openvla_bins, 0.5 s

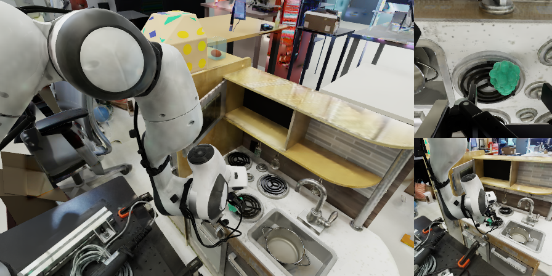R 88 228 821, 30 56 77, -66 -46 59, 78. Camera 761, 0 -79 -61

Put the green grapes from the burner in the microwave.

133 138 141 128 131 131 205
